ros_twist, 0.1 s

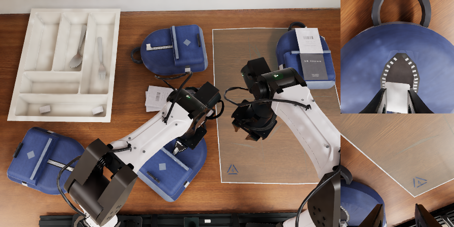R 274 -128 128, -17 12 -98, -59 -81 1, 31. L 262 37 85, -2 0 -100, -57 -82 1, 20. Camera 59 55 896, 32 3 -95, 5 -100 -2

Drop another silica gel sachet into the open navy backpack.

right_twist: {linear: {x: 0.000, y: 0.000, z: 0.000}, angular: {x: 0.00, y: 0.00, z: 0.00}}
right_gripper: {position: 0.032}
left_twist: {linear: {x: 0.000, y: 0.000, z: 0.000}, angular: {x: 0.00, y: 0.00, z: 0.00}}
left_gripper: {position: 0.006}
